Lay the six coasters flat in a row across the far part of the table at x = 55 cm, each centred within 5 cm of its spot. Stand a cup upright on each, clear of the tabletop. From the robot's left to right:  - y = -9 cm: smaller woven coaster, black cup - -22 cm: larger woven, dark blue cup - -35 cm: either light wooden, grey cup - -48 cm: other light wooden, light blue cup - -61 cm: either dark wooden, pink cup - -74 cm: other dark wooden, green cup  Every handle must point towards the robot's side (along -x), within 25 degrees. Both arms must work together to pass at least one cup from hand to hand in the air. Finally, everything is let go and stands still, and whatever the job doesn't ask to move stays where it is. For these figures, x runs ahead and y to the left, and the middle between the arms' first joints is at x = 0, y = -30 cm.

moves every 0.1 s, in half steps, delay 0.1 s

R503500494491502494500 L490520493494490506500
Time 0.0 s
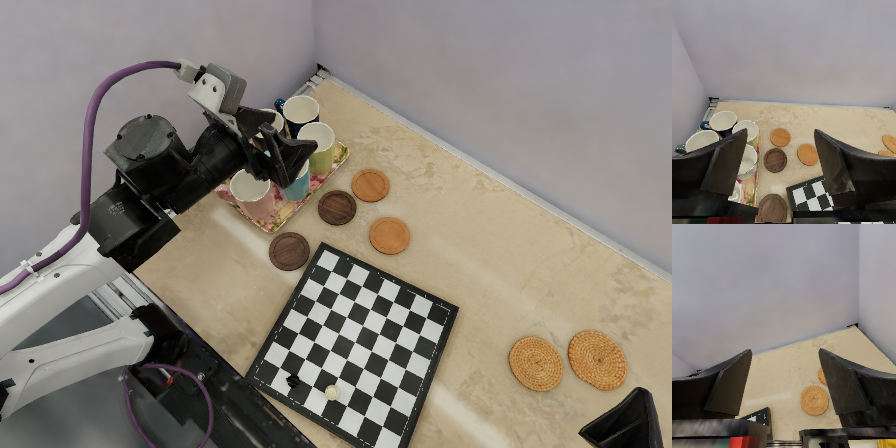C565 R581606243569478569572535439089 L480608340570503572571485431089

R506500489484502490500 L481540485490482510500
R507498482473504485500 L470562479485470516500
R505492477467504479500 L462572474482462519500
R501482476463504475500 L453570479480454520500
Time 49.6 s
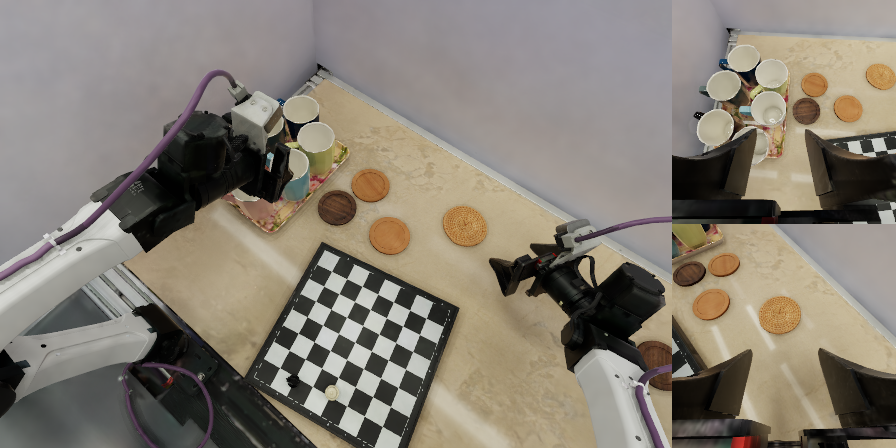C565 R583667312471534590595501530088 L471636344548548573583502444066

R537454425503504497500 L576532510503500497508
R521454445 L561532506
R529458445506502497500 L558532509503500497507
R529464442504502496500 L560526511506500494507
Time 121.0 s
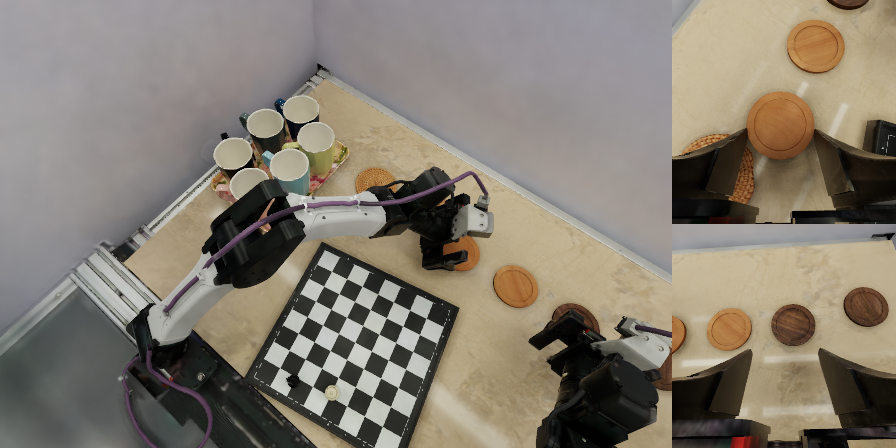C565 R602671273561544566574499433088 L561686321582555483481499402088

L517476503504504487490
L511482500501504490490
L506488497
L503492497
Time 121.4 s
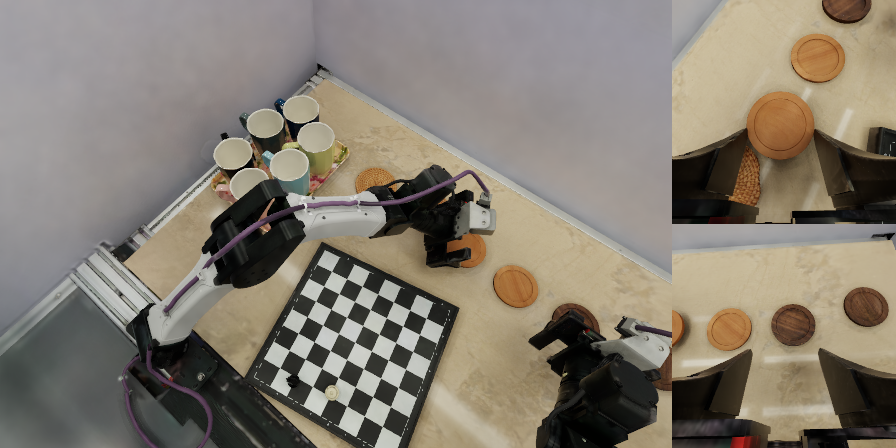C565 R602671273561544566574499433088 L564684322585550484481502402088

L500496497
hold
hold
L497502500
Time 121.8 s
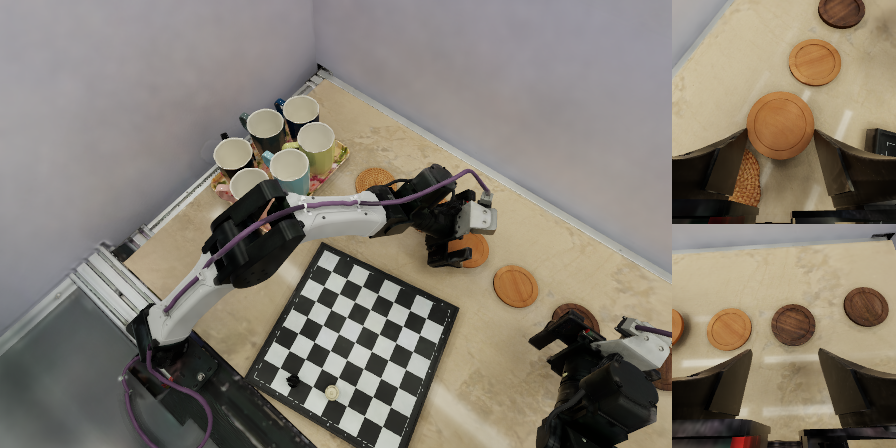C565 R602671273561544566574499433088 L564683321585549483479501402088

L496502501
L497502500
L496502501
L497504500
L497502500
L496502501
L497504500
L497502500
L497502500
L497502500
L497514500
L499524501
L499534501
L499542501
L499538501
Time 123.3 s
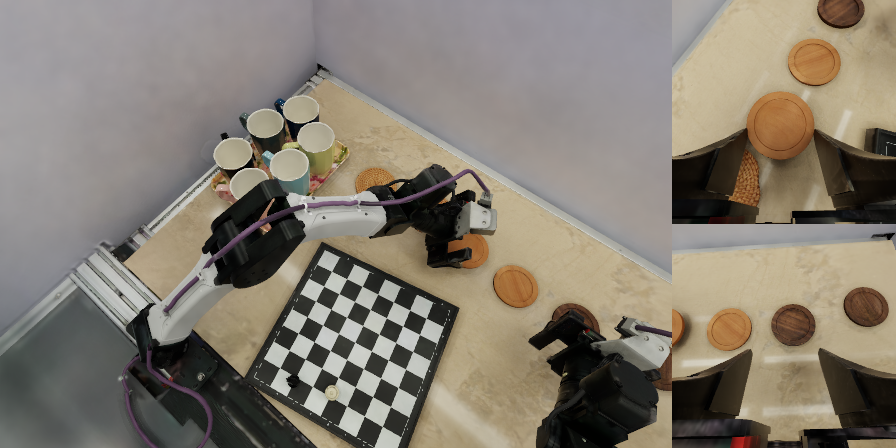C565 R602671273561544566574499433088 L564684321585550482479501402088

L499532501
L499520501500498500514
L499518501
L499518501
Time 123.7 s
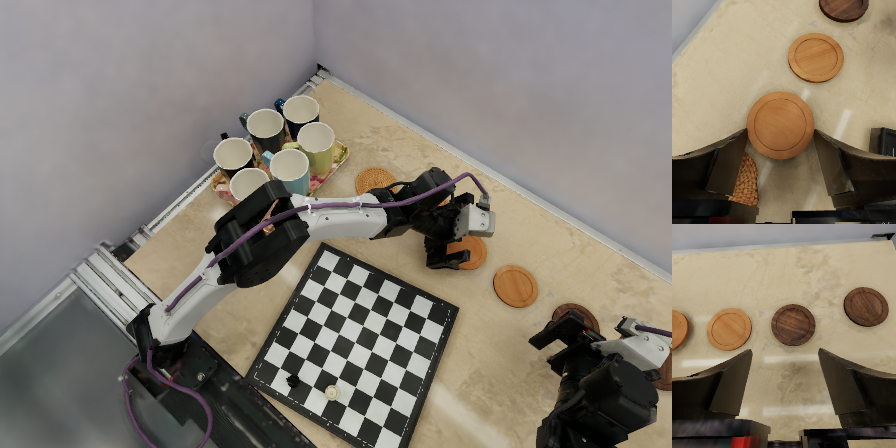C565 R602671273561544566574499433088 L564686321585550482479501402088

L496518501
L496520501
L494520500
L479492504
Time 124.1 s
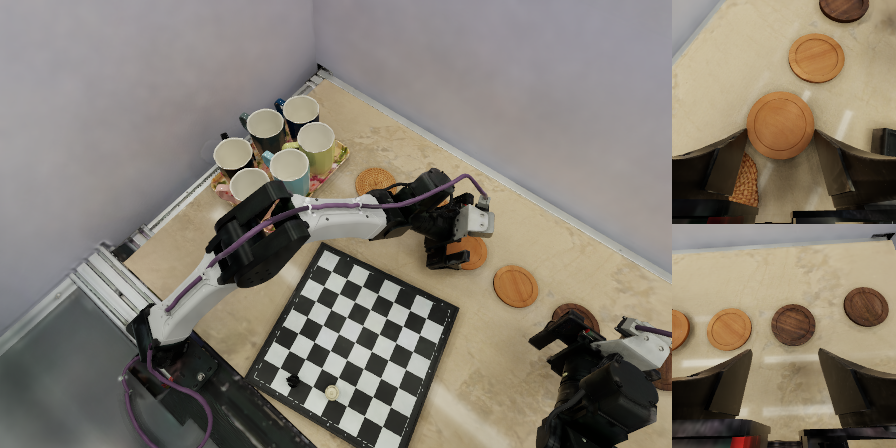C565 R602671273561544566574499433088 L564687321585549482479501402088

L465460507
L444424520501492501500
L424394532501488504500
L412370553503478506500
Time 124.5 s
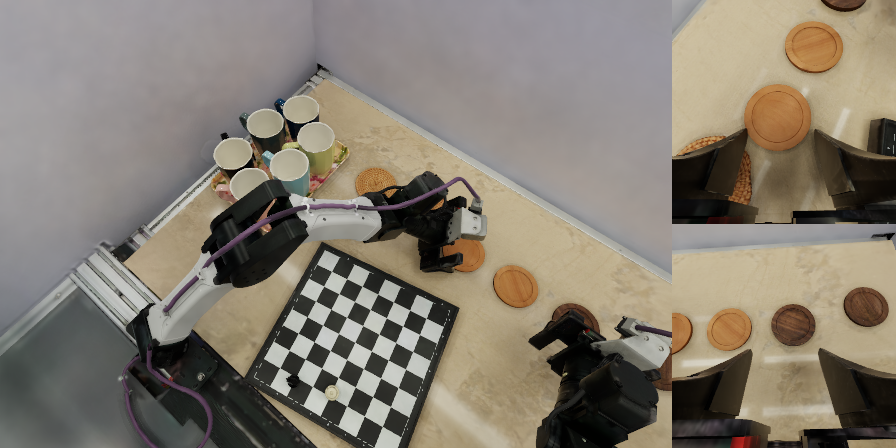C565 R602671273561544566574499433088 L557687321584552483481498402089

L438380552506480503500
L433388555504474504500
L423408553502470510484
L400418562497462517484
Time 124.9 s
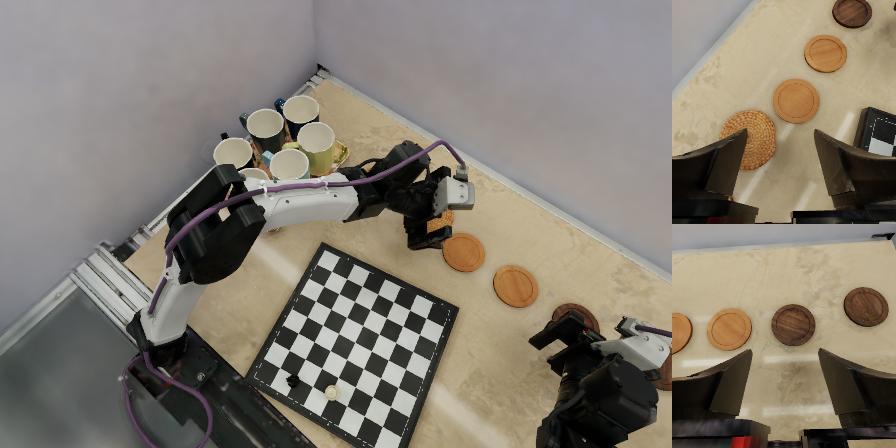C565 R602671273561544566574499433088 L549672330585552493491501400085

L400414565499460516473
L405410569499460513483
L414420559499464513489
L416436552497468514480
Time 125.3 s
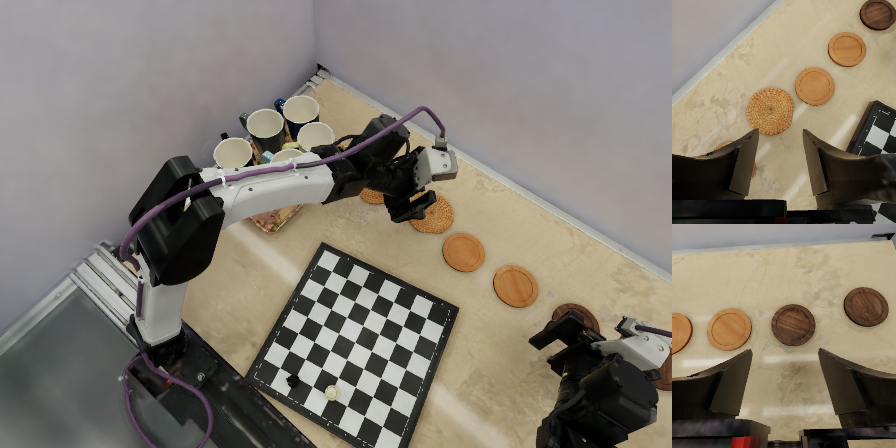C565 R602671273561544566574499433088 L537662340583556508509500400058

L416442552497468514481
L419436555497468511486
L417426562500466508495
L420418565501466507495
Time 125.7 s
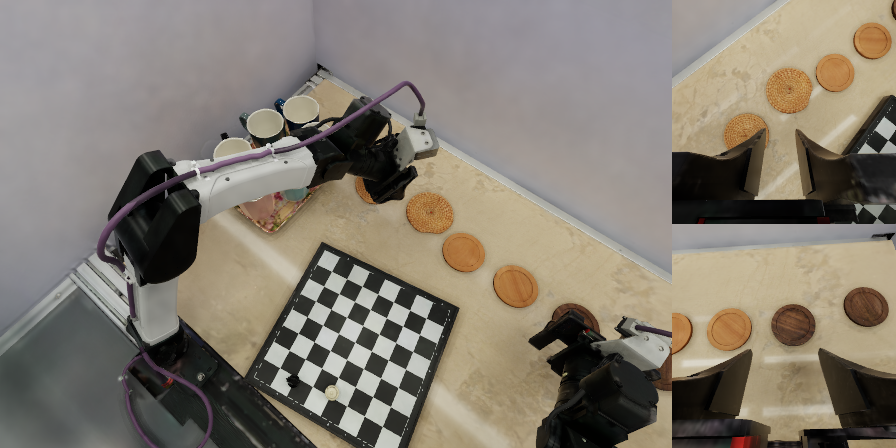C565 R602671273561544566574499433088 L527662348576563516523497403038

L423414565503466506500
L420418565501466504500
L417426562501466504500
L416430560501466504500
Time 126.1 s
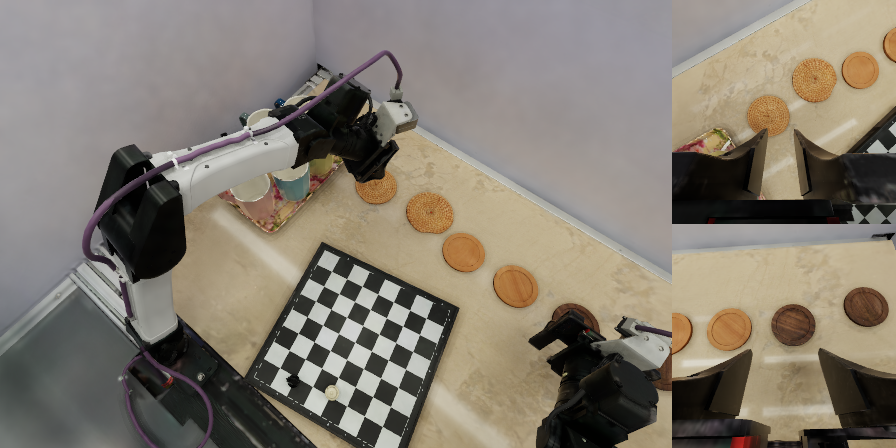C565 R602671273561544566574499433088 L516658358570567526538497408035

L417438559503466506500
L423440553504468504500
L433442546504472504500
L441442537504476501500
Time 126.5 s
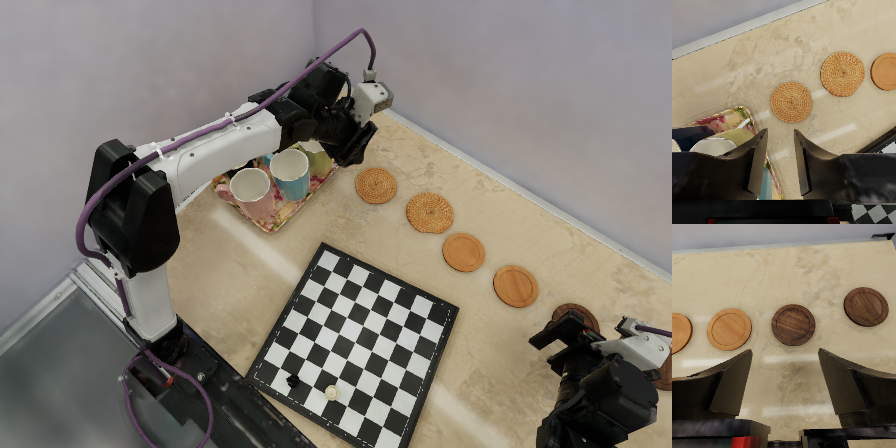C565 R602671273561544566574499433088 L506659367562570535552496414035

L456440527506482500500
L463444523506486500500
L469446520506488500500
L471446519507488499500
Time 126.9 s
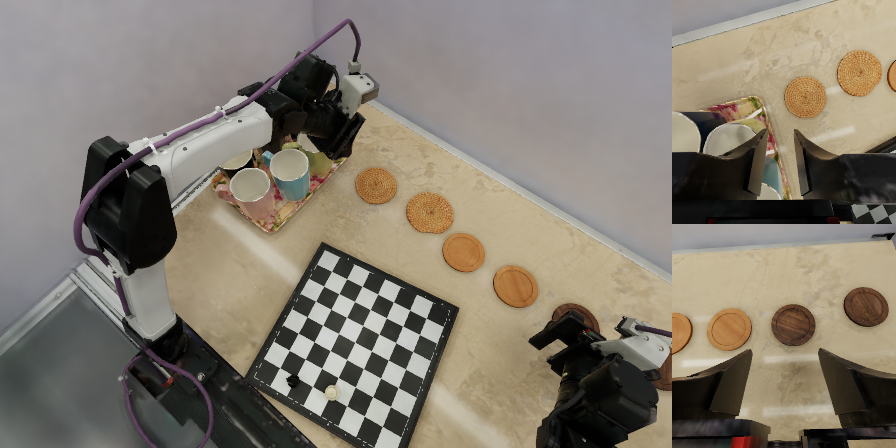C565 R602671273561544566574499433088 L501659370559572538557496418035

L472448520507488499500
L472452517507488499500
L473454516506490500500
L473456516506490500500
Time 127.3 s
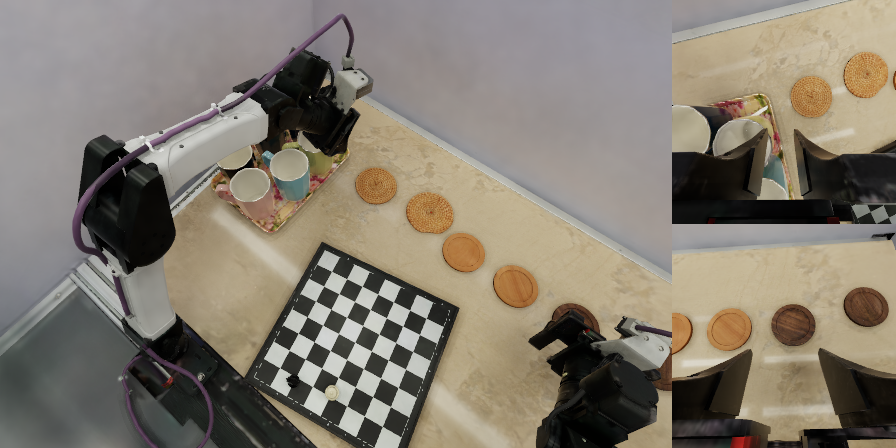C565 R602671273561544566574499433088 L499658372557572540560496420035

L475456514506490500500
L480454512506492500500
L485456507506494500500
L486454506506494500500
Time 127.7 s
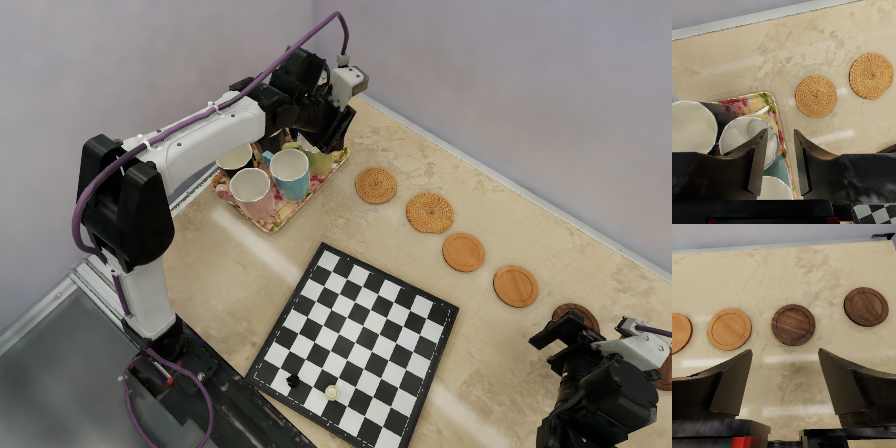C565 R602671273561544566574499433088 L497658374556572541562496422035

L489454506507496499500
L489454506507496499500
L490456504507496499500
L492460503507496499500
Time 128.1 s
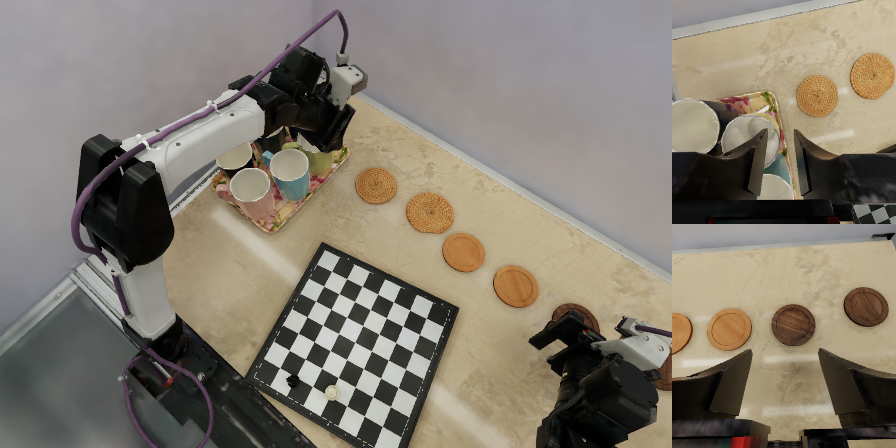C565 R602671273561544566574499433088 L496657374555572542563497422035

L496468501
L499484501
hold
L501512499
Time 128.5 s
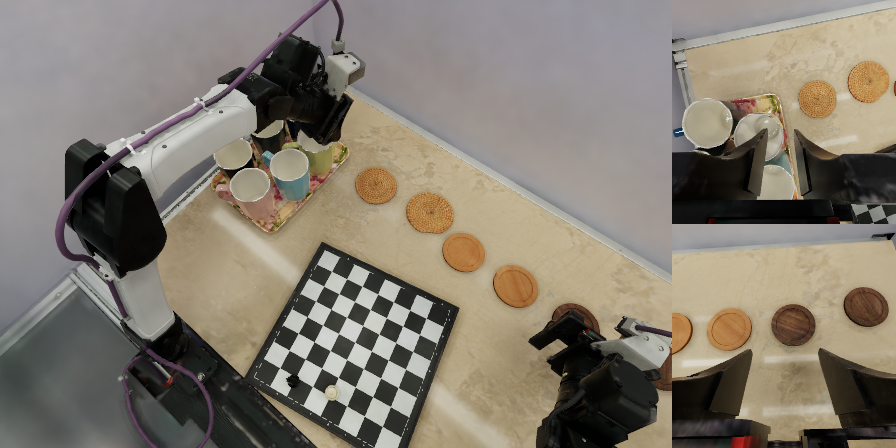C565 R602671273561544566574499433088 L495651374555570545564499423035

L500514497
L501514499
L501512499
L501512499
L501512499
L501512499
L501512499
L500512500
L500512500
L500512500
L501512499
L501512499
L500512500
L501510499
L501508499
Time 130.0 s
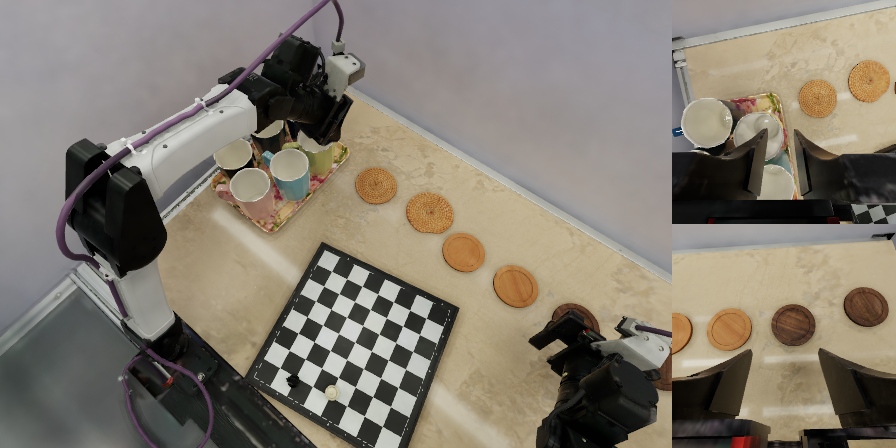C565 R602671273561544566574499433088 L495652374555571545564499423035

hold
hold
L501496501
L501496501
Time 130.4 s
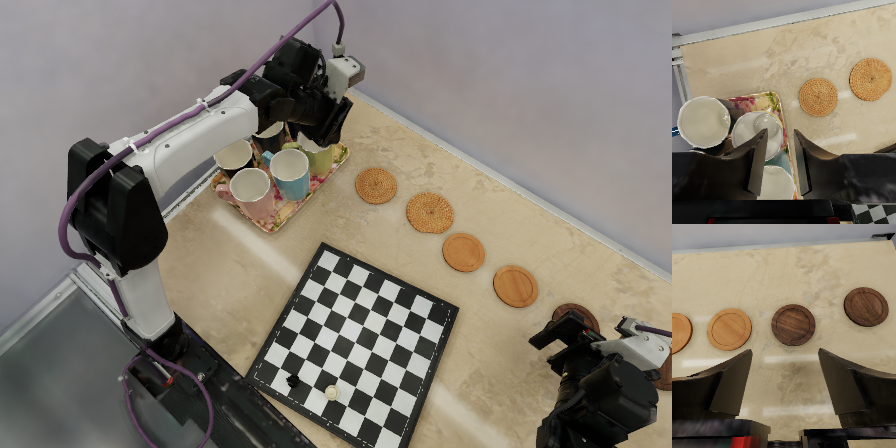C565 R602671273561544566574499433088 L495653374555571544564499423035

hold
hold
L500516503
L499534504
L497550503
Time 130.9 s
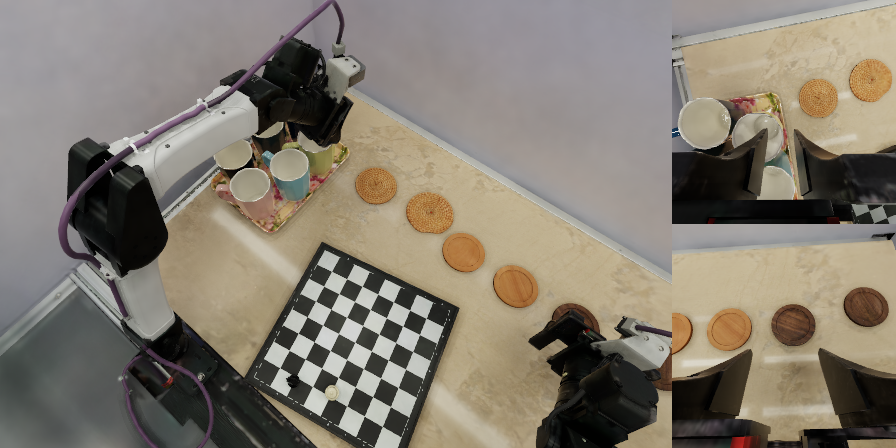C565 R602671273561544566574499433088 L495655374555571545564499423035

L499552504
L501546507
L503538508
L503532511
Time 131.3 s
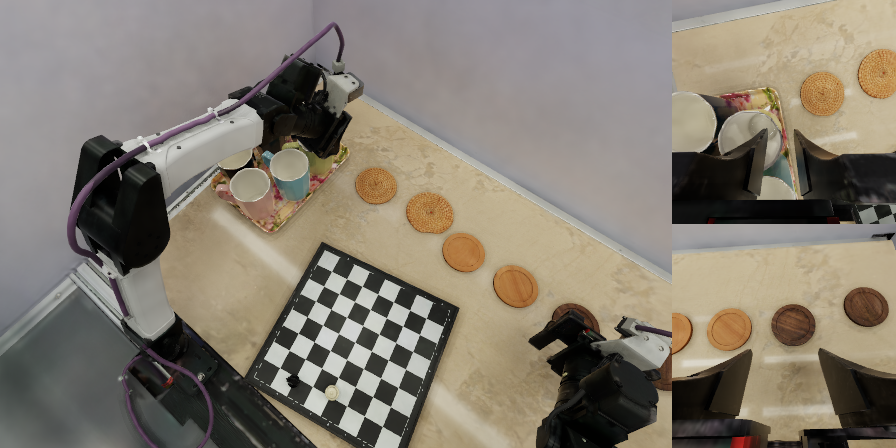C565 R602671273561544566574499433088 L495663373554572543564498423035

L502528510
L502518510
L501510507
L501502507
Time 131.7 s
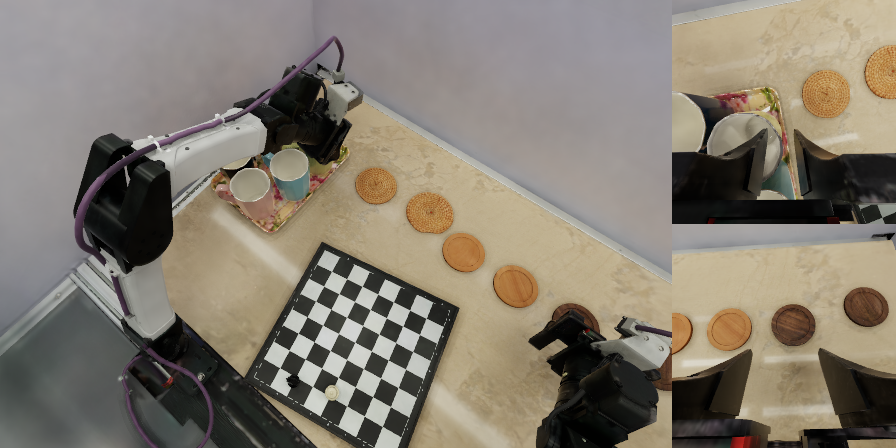C565 R602671273561544566574499433088 L495667374554571544564499423035

L500500506
L499502504
L497502503
L497502503
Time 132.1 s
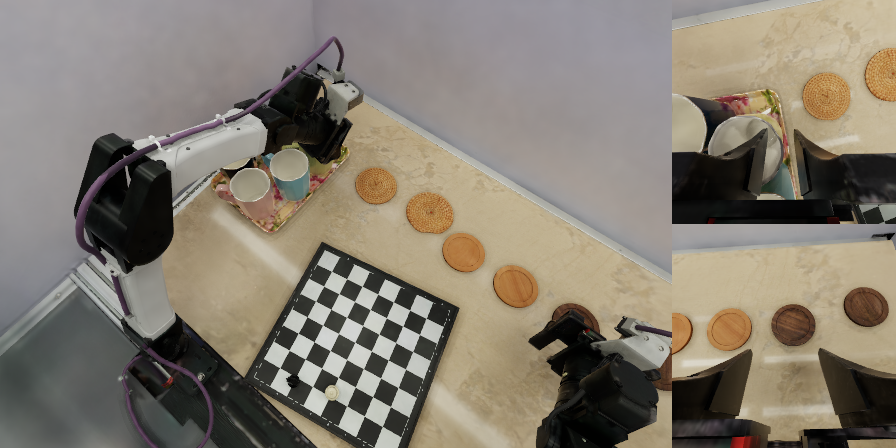C565 R602671273561544566574499433088 L495667374555570545564499423035

hold
L499502501500502500465
L500500500500502500465
L501498499500502500478
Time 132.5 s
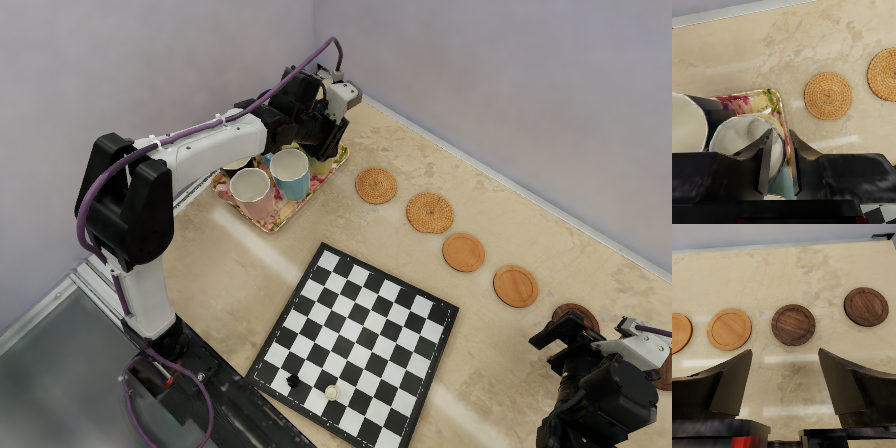C565 R602671273561544566574499433088 L495668375555571545564499423009

L500498497499502499492
L500498497499502499492
L501498499499502499492
L503470500501502499492
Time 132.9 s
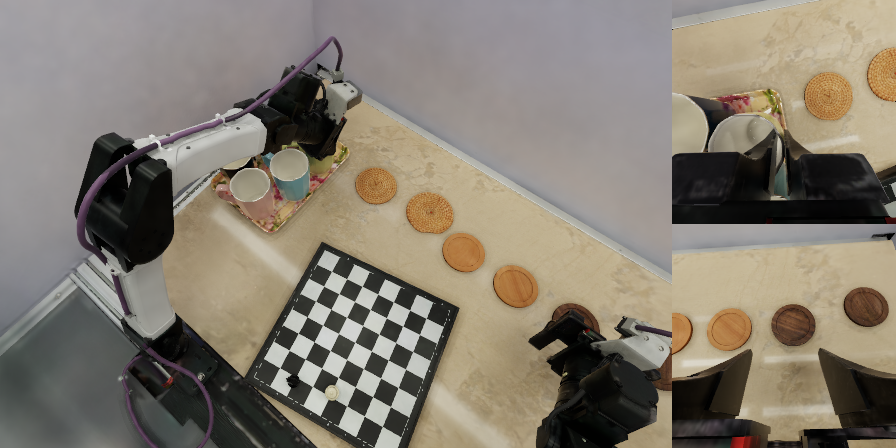C565 R602671273561544566574499433088 L495668375555571545564499423009

L506442503504502496492
L511412506504502496492
L514382508508502494492
L531362511511502491492
